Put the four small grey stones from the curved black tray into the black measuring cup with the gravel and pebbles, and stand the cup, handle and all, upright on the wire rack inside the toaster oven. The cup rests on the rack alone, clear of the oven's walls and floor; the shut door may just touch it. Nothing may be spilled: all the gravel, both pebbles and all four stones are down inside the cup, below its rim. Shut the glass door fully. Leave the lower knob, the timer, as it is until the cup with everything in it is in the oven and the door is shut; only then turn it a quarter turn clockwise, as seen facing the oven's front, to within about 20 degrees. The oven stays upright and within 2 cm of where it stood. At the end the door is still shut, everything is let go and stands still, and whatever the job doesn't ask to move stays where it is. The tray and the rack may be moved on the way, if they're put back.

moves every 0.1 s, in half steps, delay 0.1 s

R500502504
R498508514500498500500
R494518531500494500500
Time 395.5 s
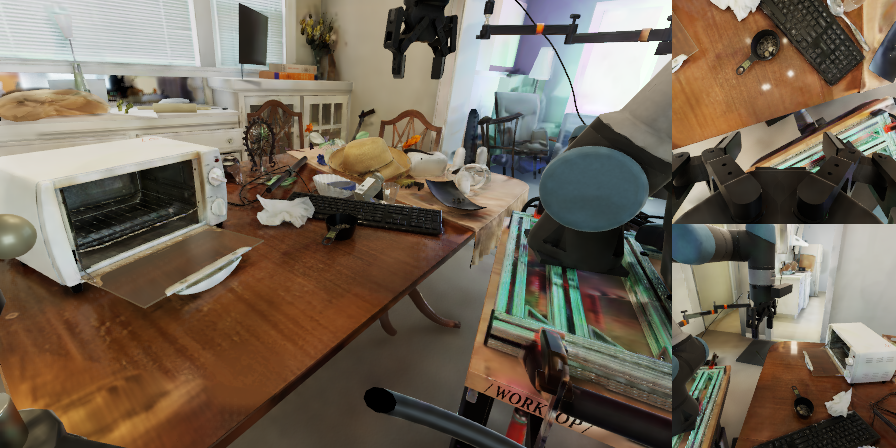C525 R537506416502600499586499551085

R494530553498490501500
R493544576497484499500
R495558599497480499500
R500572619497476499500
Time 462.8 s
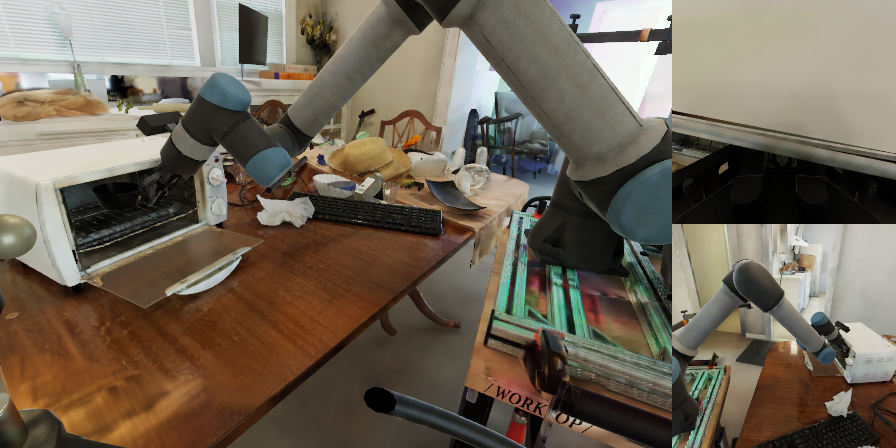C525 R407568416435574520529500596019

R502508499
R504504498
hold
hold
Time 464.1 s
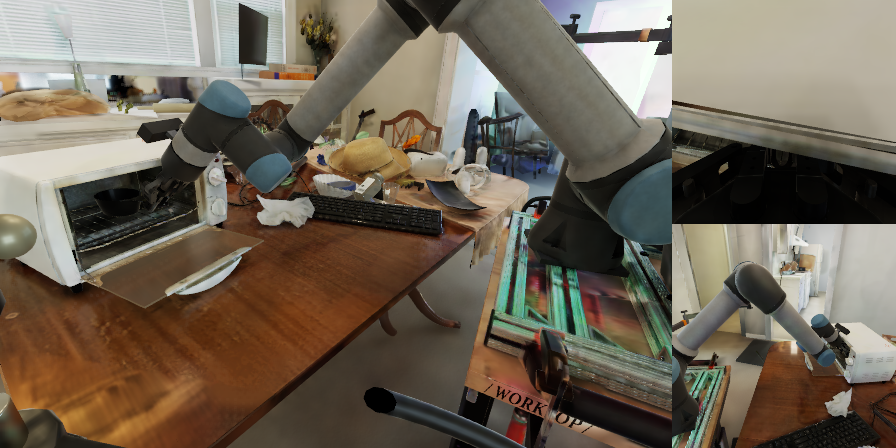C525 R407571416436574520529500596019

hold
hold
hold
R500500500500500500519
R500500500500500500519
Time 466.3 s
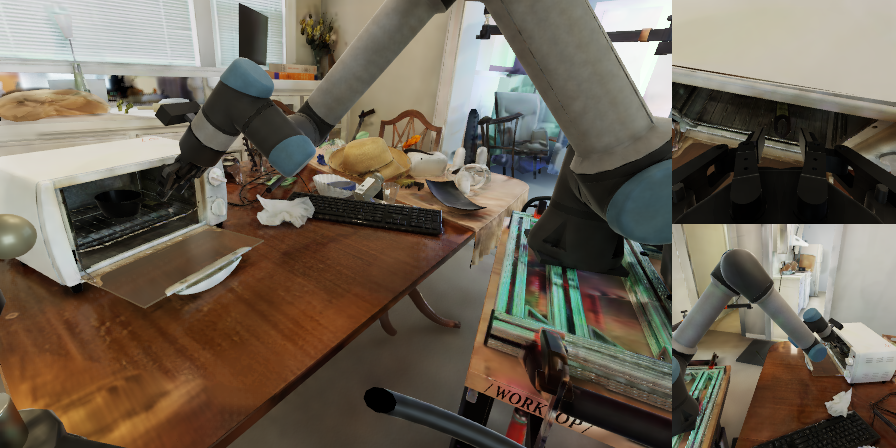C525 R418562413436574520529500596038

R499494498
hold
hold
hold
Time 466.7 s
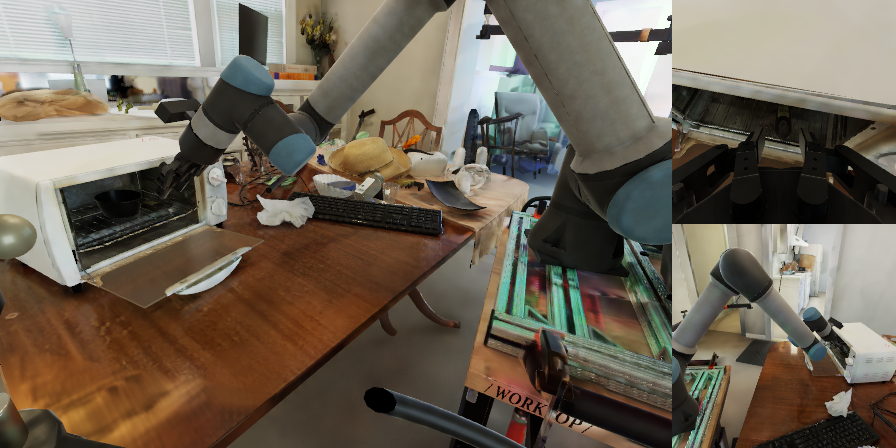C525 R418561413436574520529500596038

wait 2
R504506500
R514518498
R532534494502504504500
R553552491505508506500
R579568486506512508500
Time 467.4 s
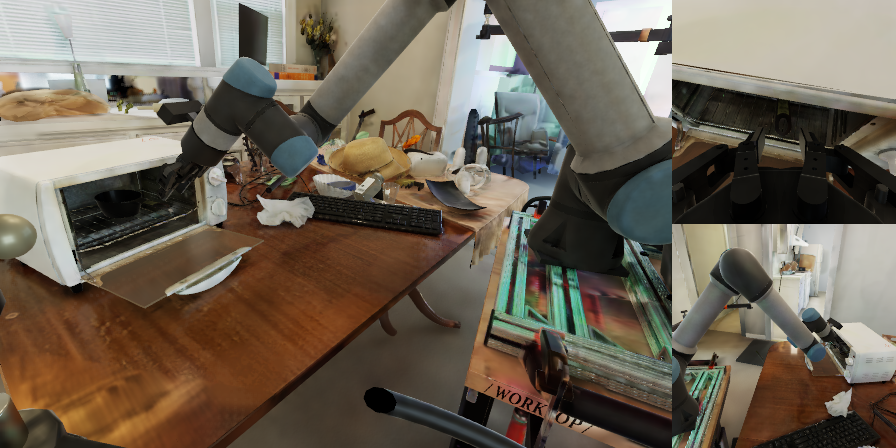C525 R420562413435574520530500596038

R604580481508514512500
R625584476507516515500
R644582473508518516500
R658574471508518518500
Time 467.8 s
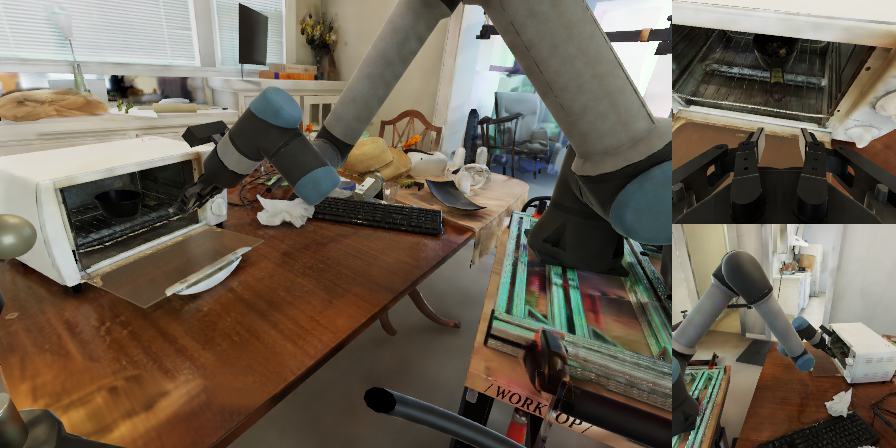C525 R430571411433570526535499594038

R667560472508518518500
R668546473507518519500
R662532474506518517500
R648520478505516515500
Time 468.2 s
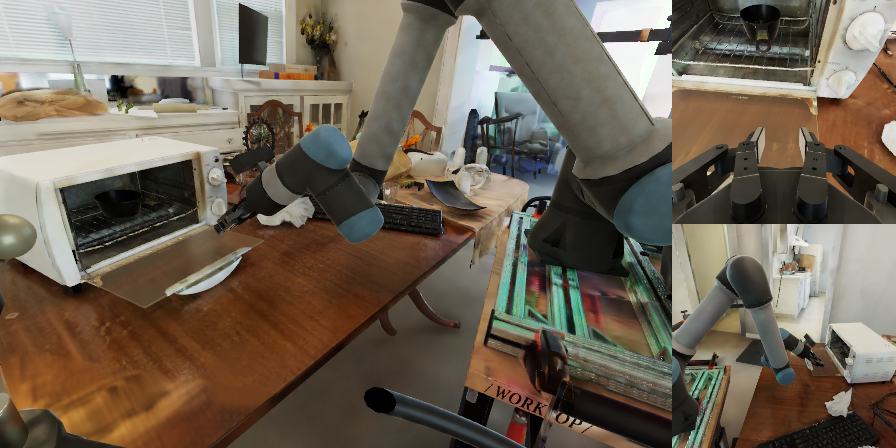C525 R450578407430563533542499591038

R626512482503512512500
R595506487502510510500
R562506491503506505500
R537506494
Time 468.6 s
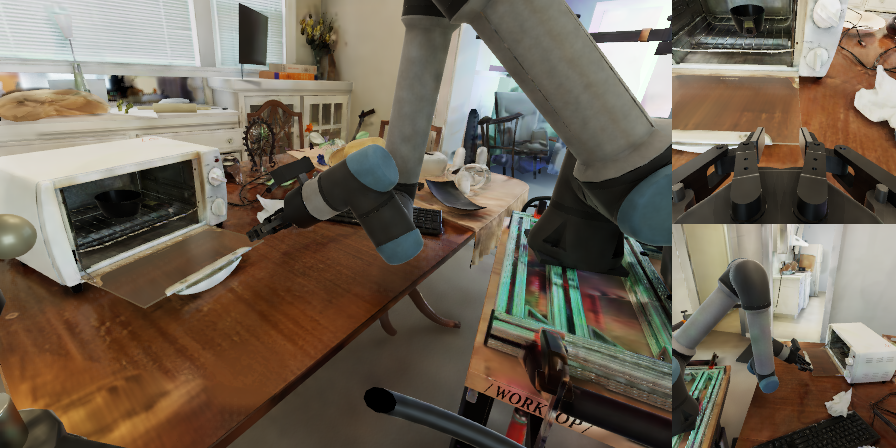C525 R465579405428558539547500588038

R521506497
R510506498
R506506499
R504506498
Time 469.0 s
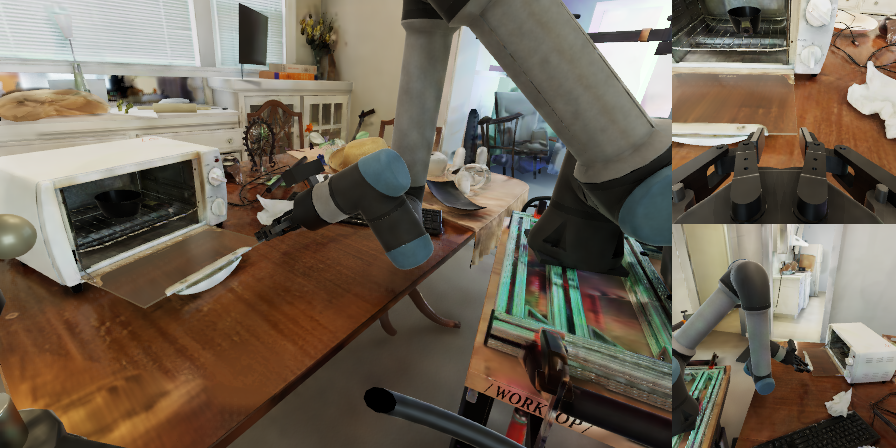C525 R468579405428557540548500588038

R502504499
hold
hold
hold
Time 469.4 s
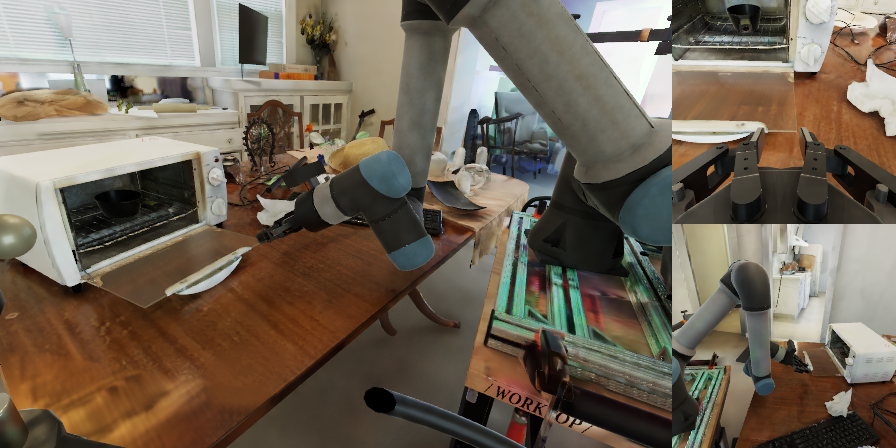C525 R469580404428557540548500588038

hold
R498512501498500501462
R498524501498500501462
R496534502498500501462
R495540503
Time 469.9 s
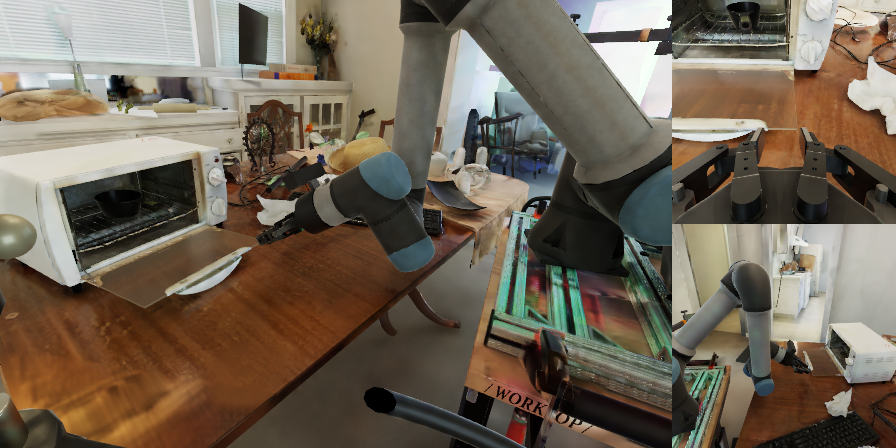C525 R469581404428557540548500588032

R495534503500500500475
R493536503500500500488
R491538504
R493528503
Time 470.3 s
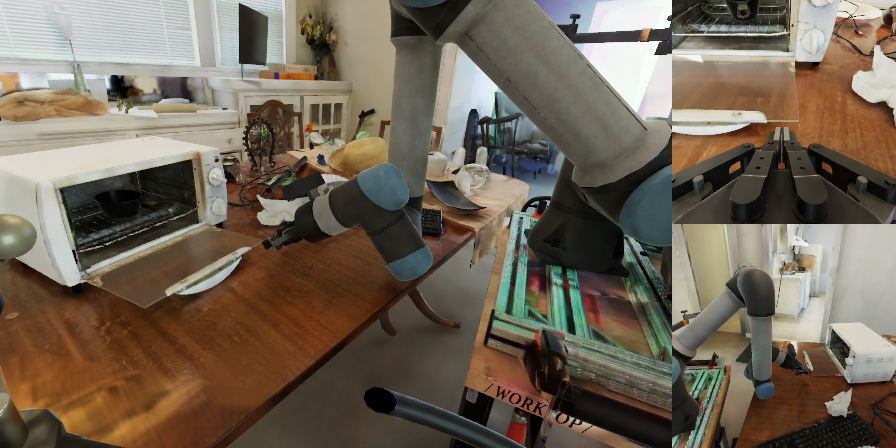C525 R469586404429558539548500588001

R490528507
R486526508
R479522512
R474518516
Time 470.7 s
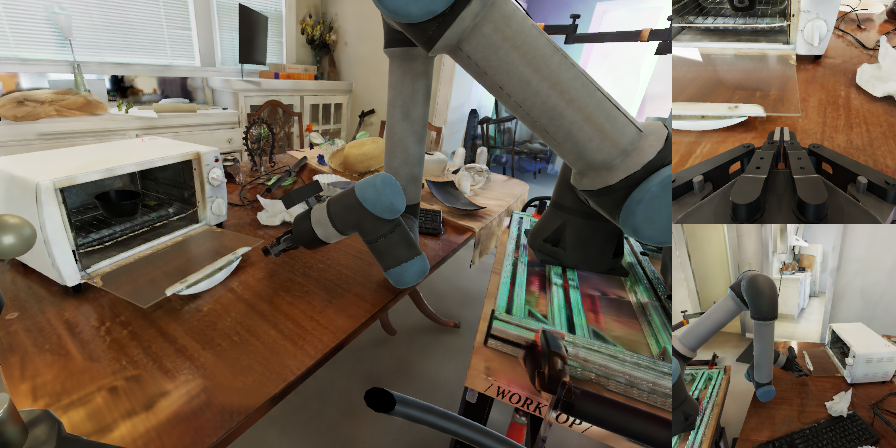C525 R468590405429558539548500588001

R473510517
R473504517
R477496513
R483490510
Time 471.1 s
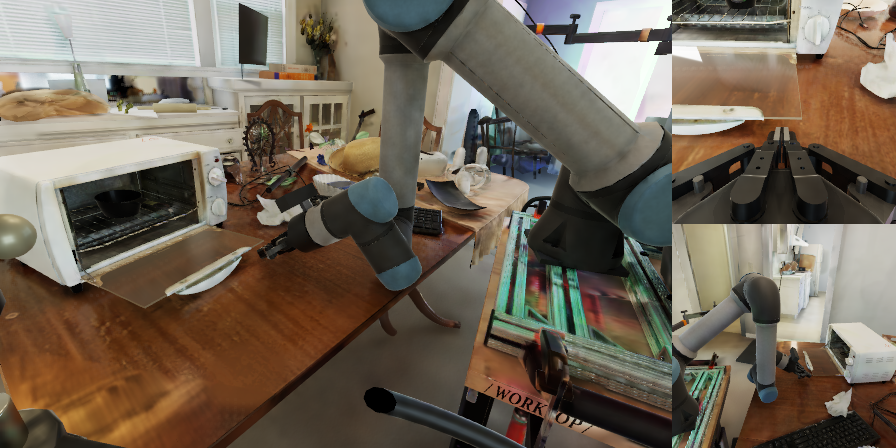C525 R465591406429558539548500588001

R486482508502500504499
R490474507503500507499
R490464507505500511499
R490458507506500513499
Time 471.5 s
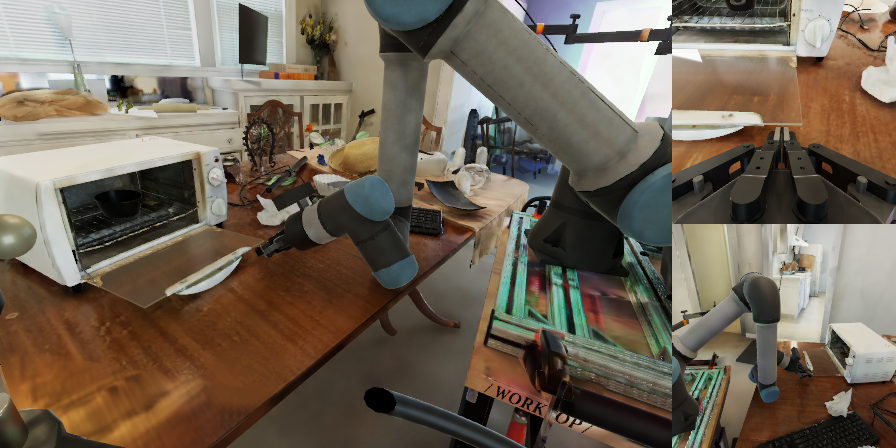C525 R464591407428557540548500588001

R488450508508500516499
R486444508508500518499
R484436509509500520499
R483432510511500519499
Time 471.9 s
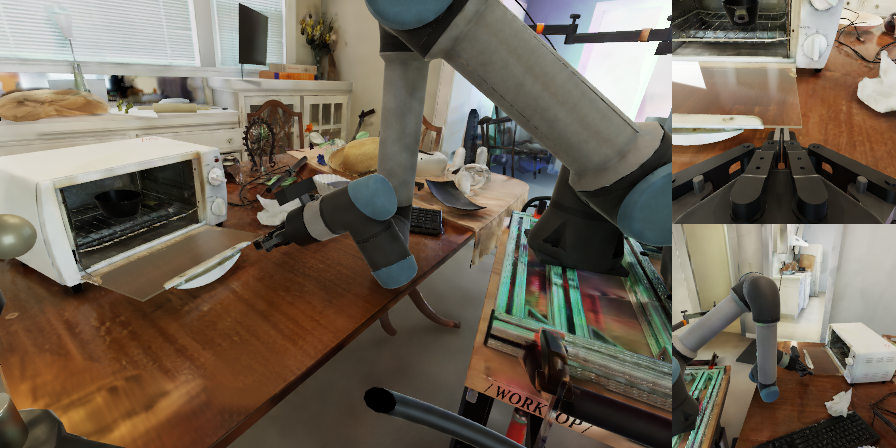C525 R463587407426553541548500588001

R479428512508500516499
R475424514506500513499
R472422515504500509499
R468422517503500505499
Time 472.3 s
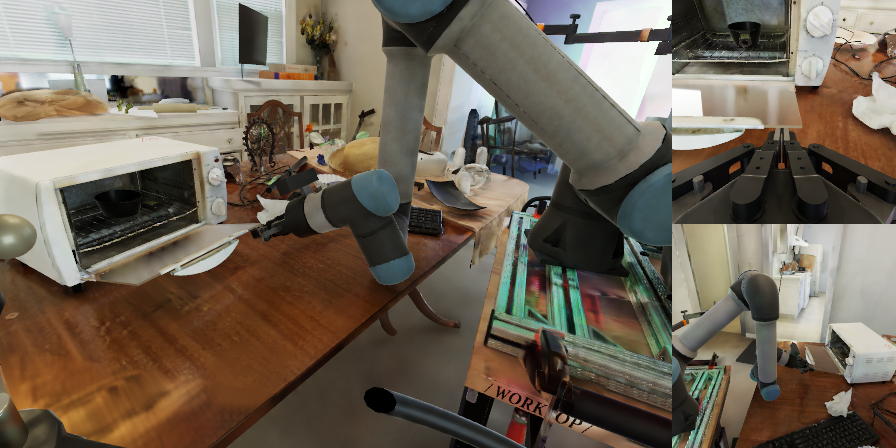C525 R462580408423548542548500588001

R463422519
R458422524
R451422527
R445420530
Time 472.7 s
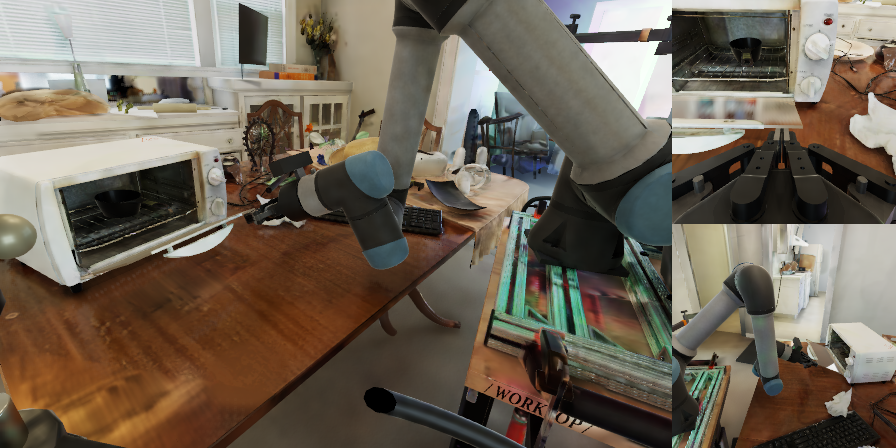C525 R458572410423547542548500588001

R439420535
R432422538
R435432536
R441442534
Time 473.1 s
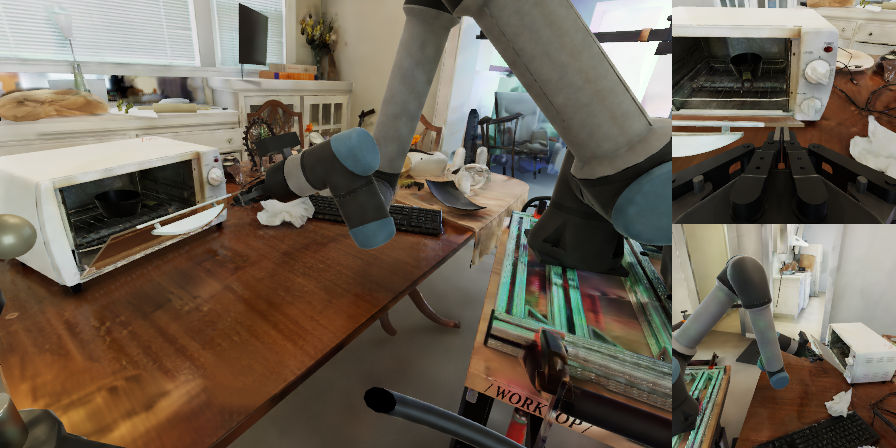C525 R452564413422547542548500588001

R446452531
R452458529
R453462528
R455466527
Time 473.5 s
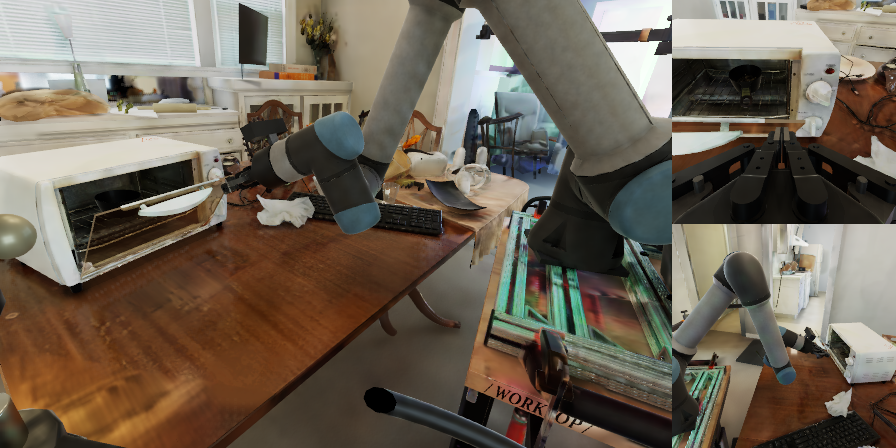C525 R446560417422547542548500588001

R459468525
R463470524
R466472522
R467476519
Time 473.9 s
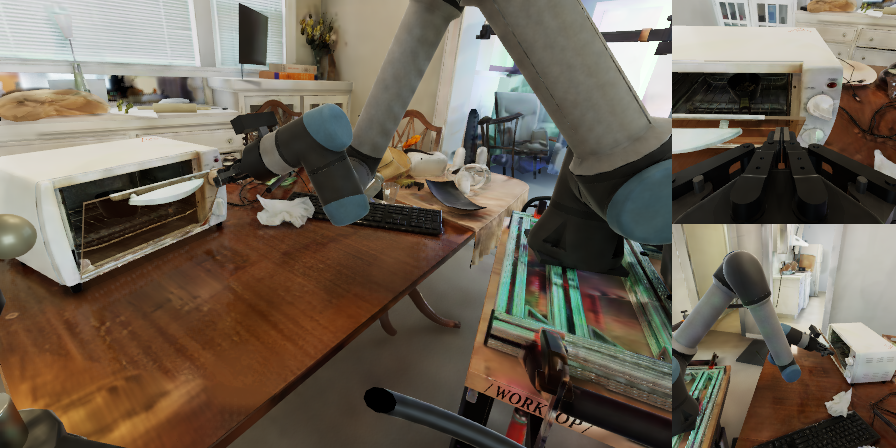C525 R441557419422547542548500588001

R469478519
R471480518
R473482517
R474484516
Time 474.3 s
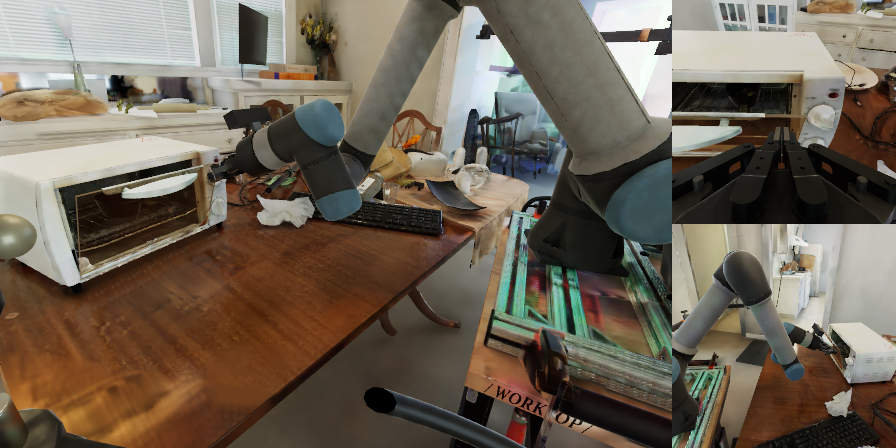C525 R438556421422546542548500588001

R478486514
R480486514
R482488513
R483488512
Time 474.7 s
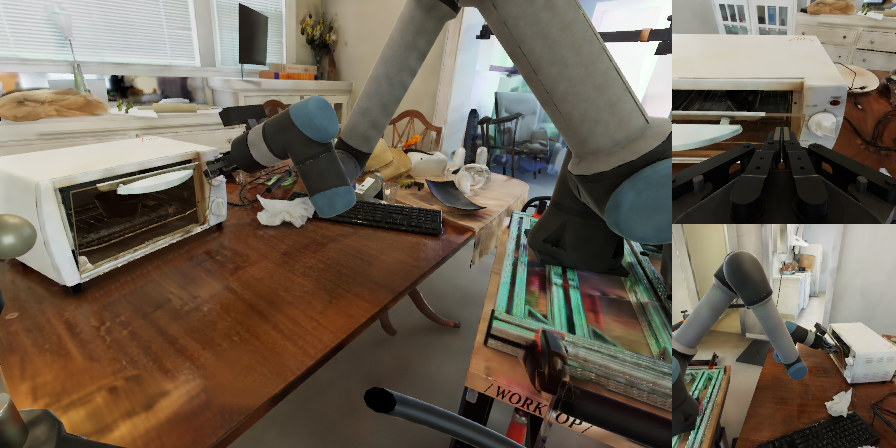C525 R436555422422546542548500588001

R483490512
R485490511
R485490511
R487492510
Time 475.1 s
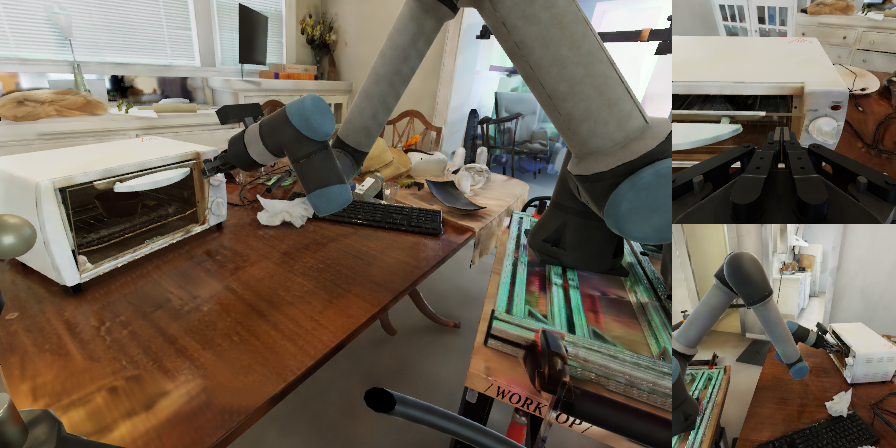C525 R434554423422546542548500588001

R487492510
R489492509
R489492509
R489492509
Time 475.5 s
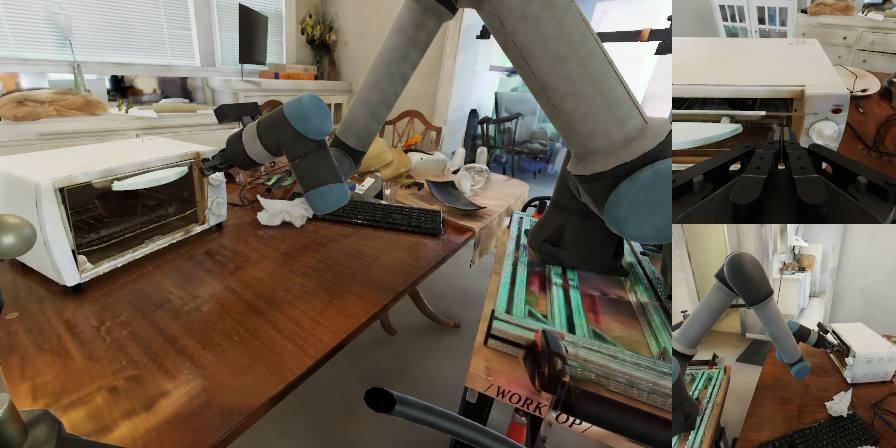C525 R433554424422546542548500588001

R489492509
R489492509
R488492508
R488492508
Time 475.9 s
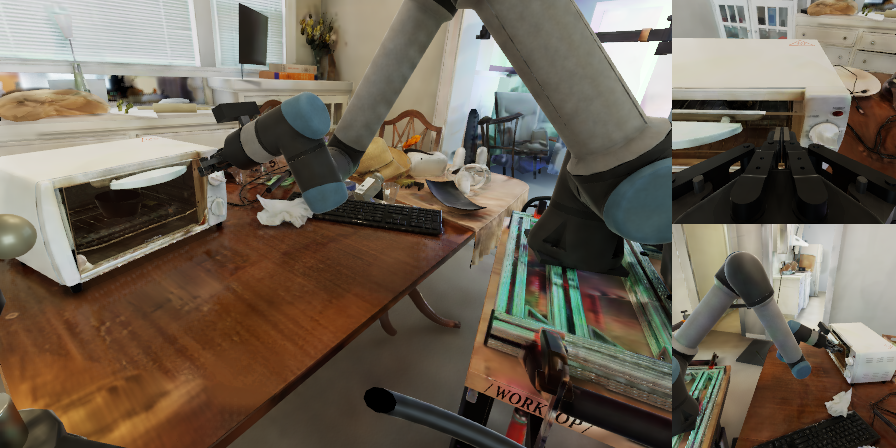C525 R432554424422546542548500588001

R489492509
R491492509
R494492507
R494492507
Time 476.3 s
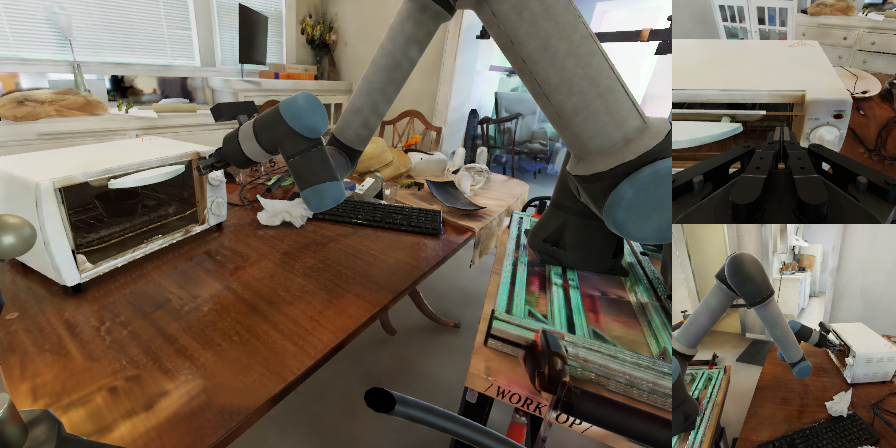C525 R431554425422546542548500588001

R495494504
R495494504
R497494503
R499496503
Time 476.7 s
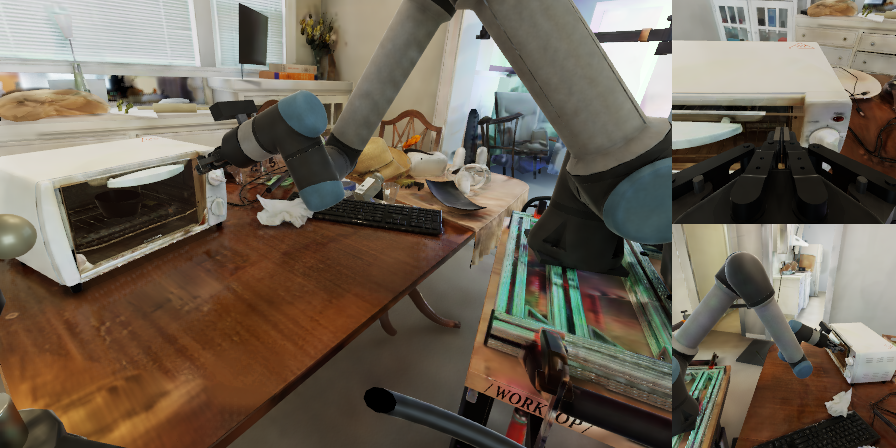C525 R431553425422546543548500588001

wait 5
R500500500
R498500501
R496500502
R496500502
R495500503
R495500503
R495500503
R495502503
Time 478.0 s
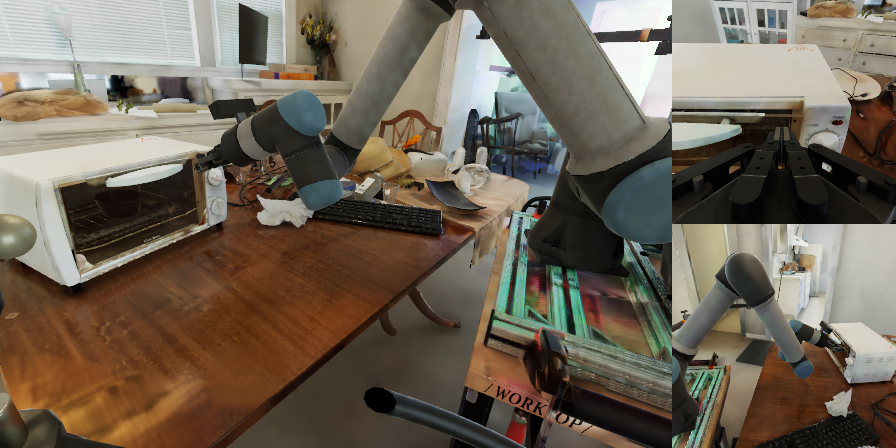C525 R430552426422545543548500588001

R495502503
R495504503
R494504501
R500500500
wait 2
R504500498
R504500498
R511518504
R532560516504498498499
R560612530509496496499
R588654539512494492499
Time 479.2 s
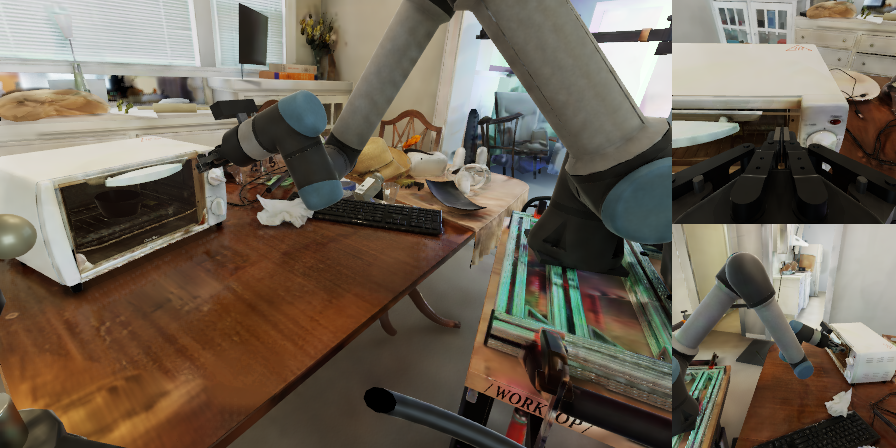C525 R431554427422545543548500588001

R603670538514492492499
R597650530512494492499
R573608519508496494499
R548568509505496496499
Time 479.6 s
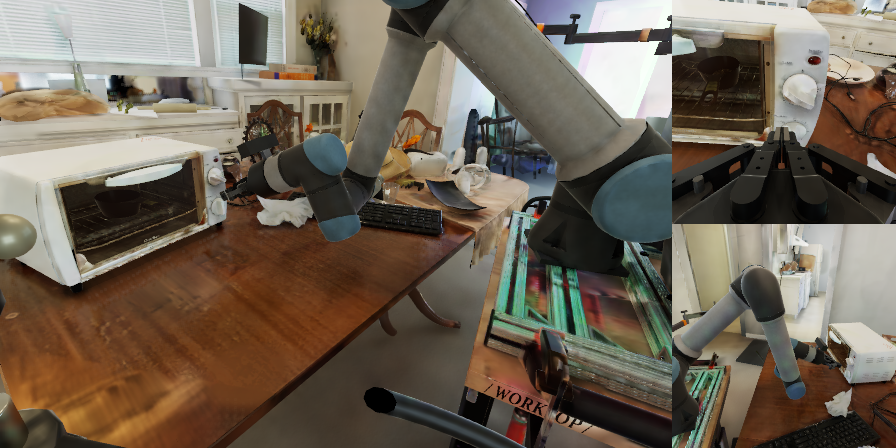C525 R441571432422545543546494589001

R528540503
R515524500
R508516498
R505512497
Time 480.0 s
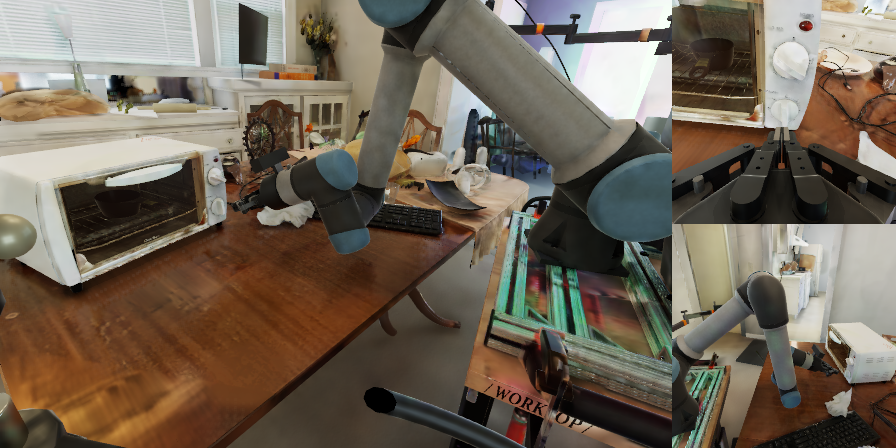C525 R446577433422545543545492589001

R504510498
R502506499
hold
hold
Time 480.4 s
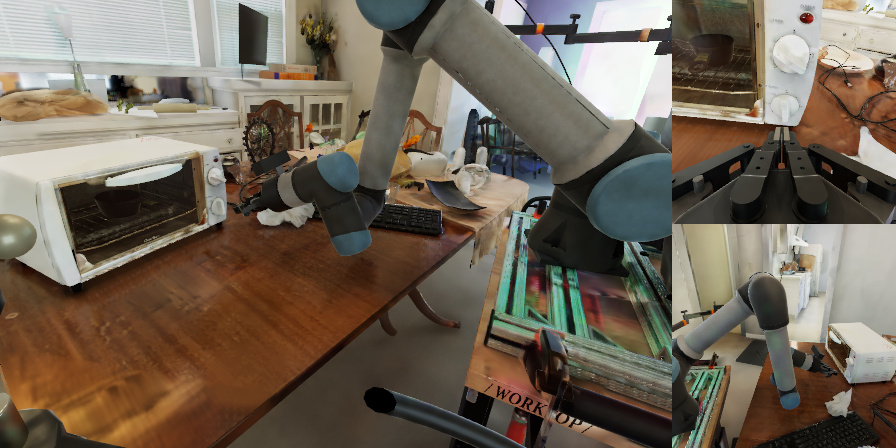C525 R446578433422545543544492589001

hold
hold
R489500505500502500516
R483500510500502500516
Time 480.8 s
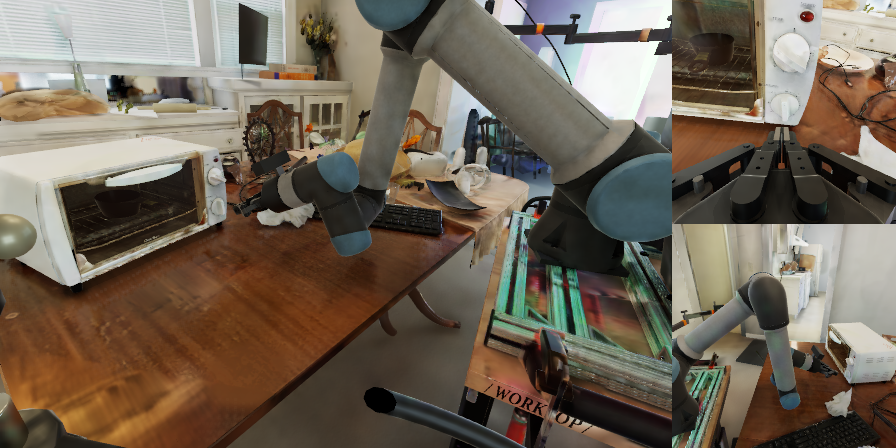C525 R446578433422546543544492589001

R477502513500502500516
R474502514500500500516
R474502514500500500505
R474502514
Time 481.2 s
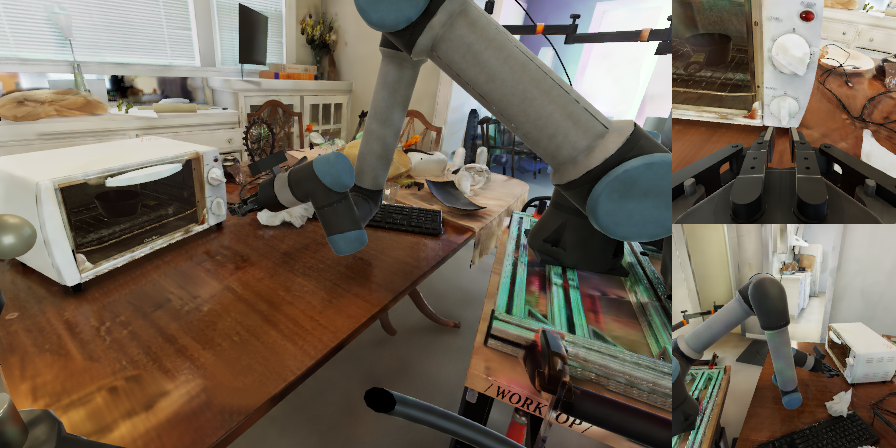C525 R444579434422546543545492589017

R475502514
R475500514
R477500513
R478500510
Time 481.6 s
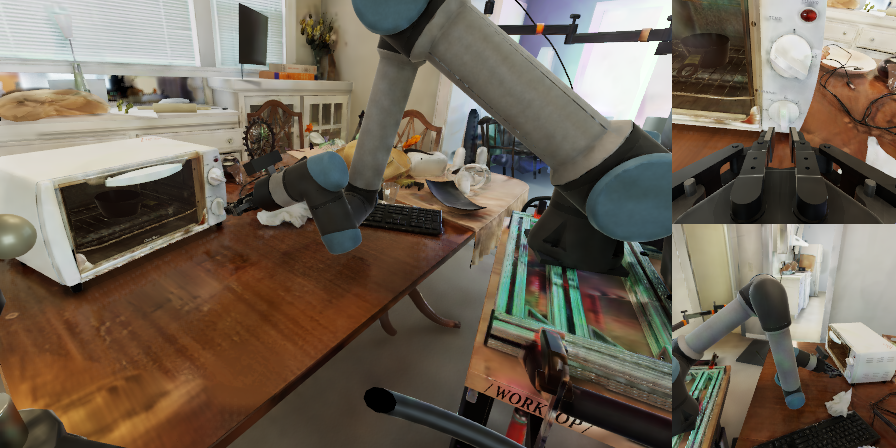C525 R442579435422546543545492589017

R480500509
R482500508
R484500509
R486500508
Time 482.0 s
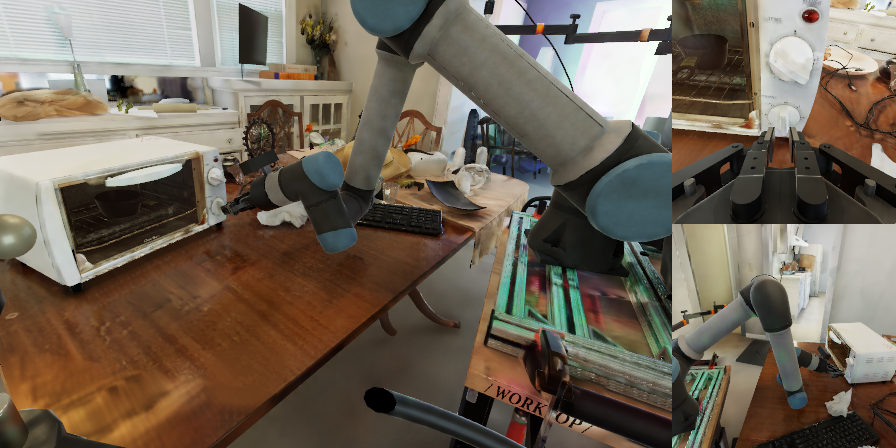C525 R439579436422546543545492589017

R488500508
R490500507
R489500505
R489500505
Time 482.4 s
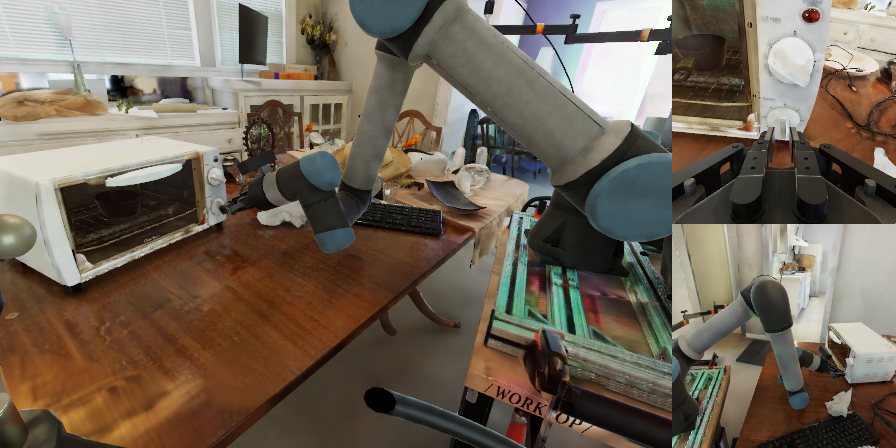C525 R438579437422546543545492589017

R489500505
R489498505
R489498505
R489498505
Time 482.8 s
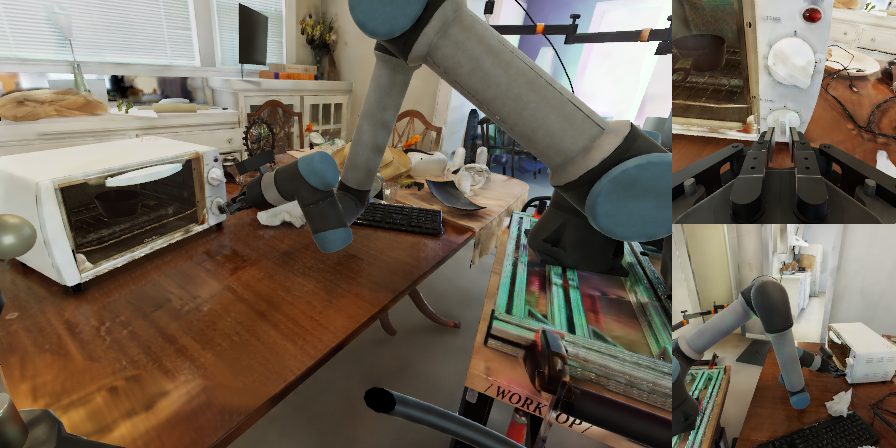C525 R437580438422546543545492589017

R490498507
R490500507
R490500507
R489500505
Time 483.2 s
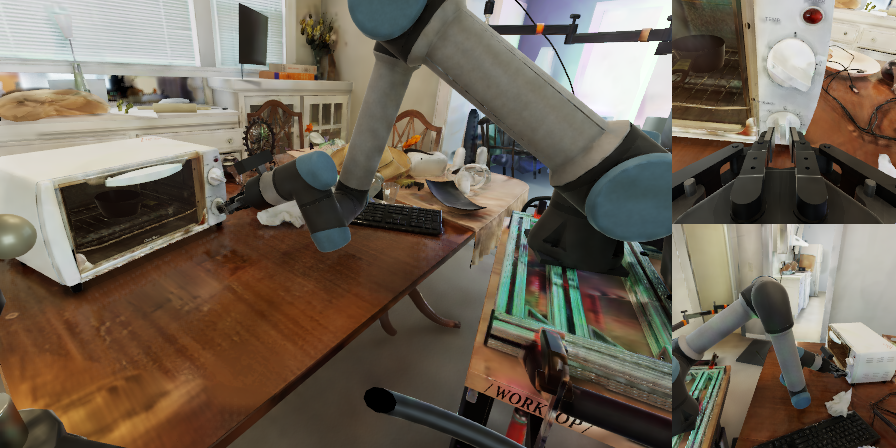C525 R436580438422546543545492589017

R491500504
R493498503494504505500
R495498503488508508500
R496498502467520519500
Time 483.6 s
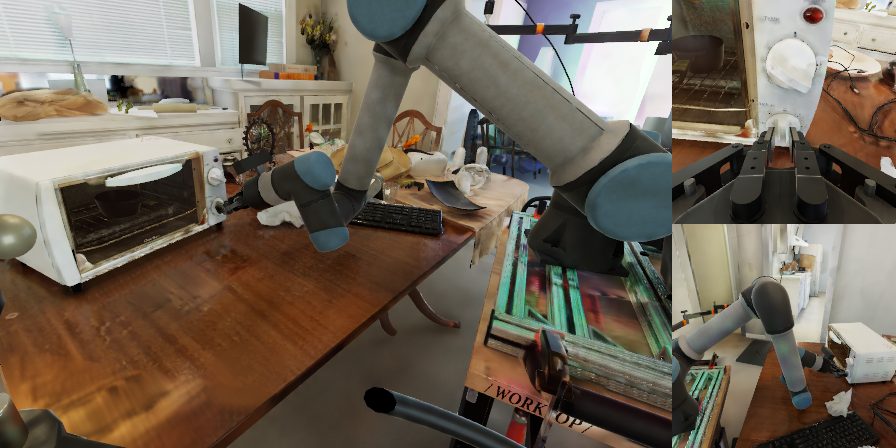C525 R436580438422546543545493589017

R496498502450530530500
R496498502425544543500
R496498502408554553500
R496496502393562560500
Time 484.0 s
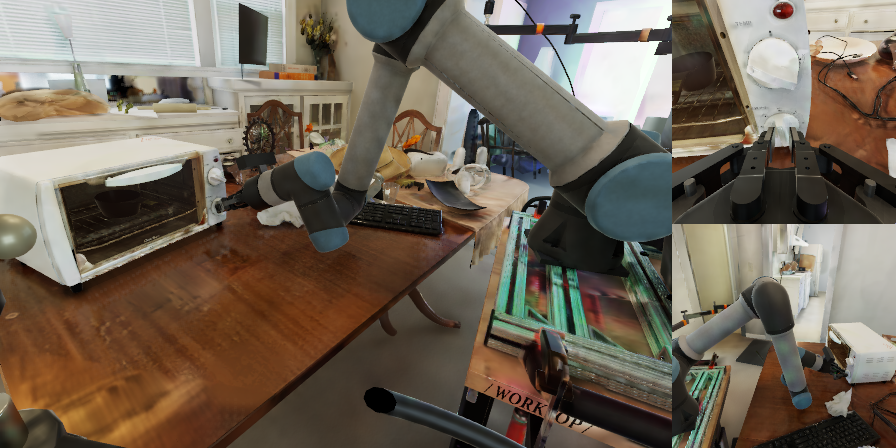C525 R436580439422546543554515583017

R498496501386568563500
R498496501384568564500
R498496501386568563500
R498496501393562560500
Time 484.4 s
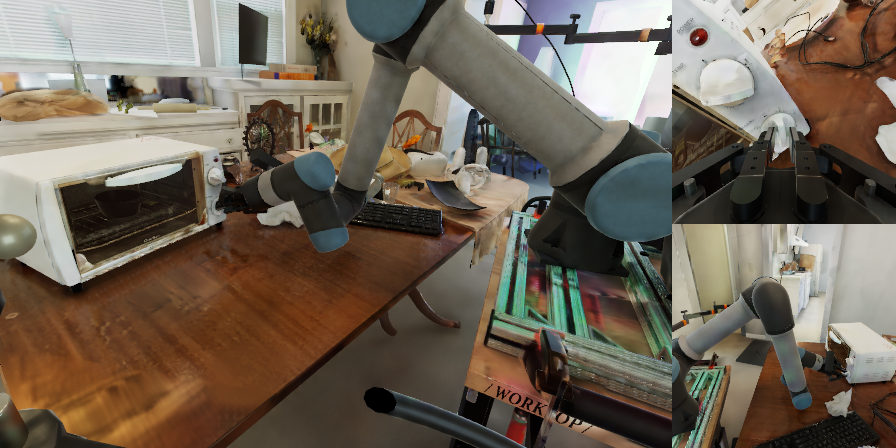C525 R436580439422546543563561548017

R498496501401558557500
R498496501418548546500
R498496501432540540500
R498496501450530530500
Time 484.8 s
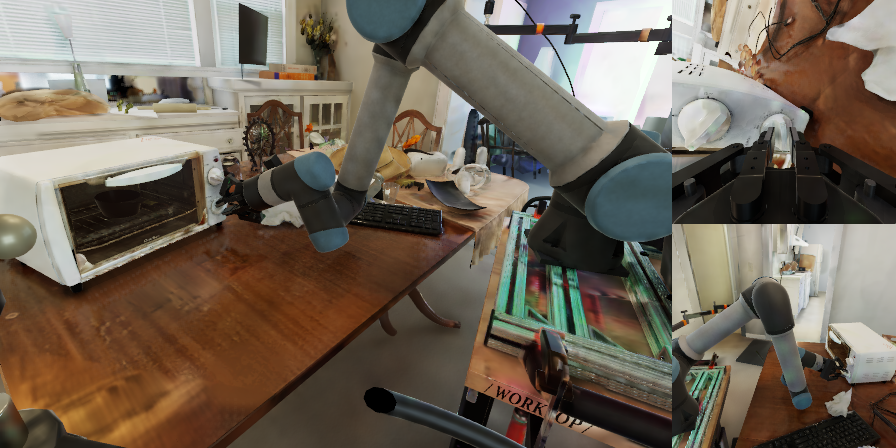C525 R436580439422546543552586503017

R498496501463522521500
R498498501475514514500
R498498501486510508500
R498498501494506505500
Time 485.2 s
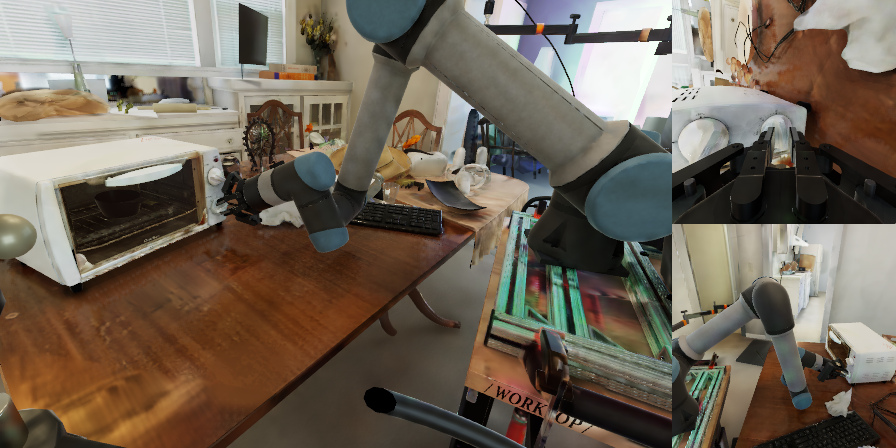C525 R436580439422546543542589482017

hold
hold
hold
hold
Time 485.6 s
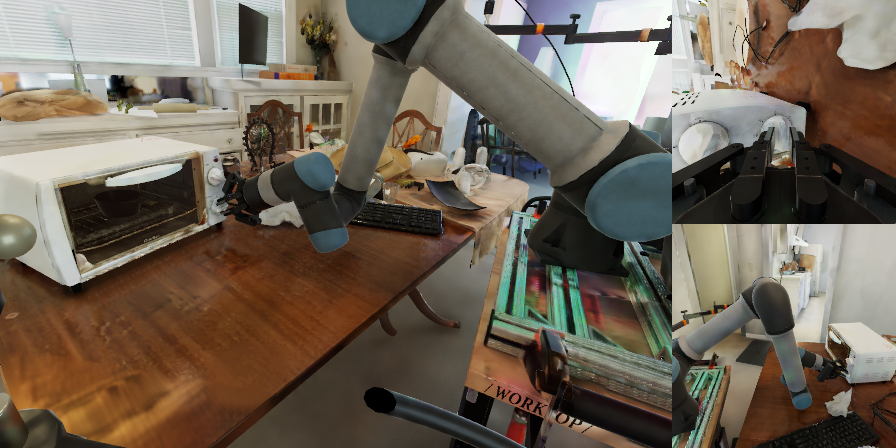C525 R436580439422545543541589480017

hold
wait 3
R500498500500498500509
R502498499500498500509
R516488491500500500509
